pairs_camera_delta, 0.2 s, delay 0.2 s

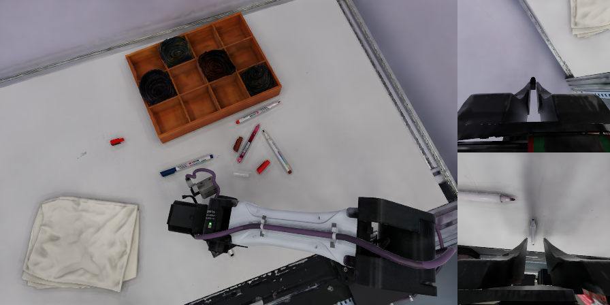R -1 210 703, -3 28 96, 89 -44 16, 38. L -490 268 469, -56 -8 83, 66 56 50, 11. Camera 755, 0 -27 -96

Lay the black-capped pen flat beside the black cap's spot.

R: position x=+3 y=+8 z=+13 rotation rx=-0.3 ry=+2.1 rz=-0.6 grip=+1 | L: position x=-1 y=-14 z=-12 rotation rx=+3.0 ry=-1.6 rz=+3.3 grip=-11
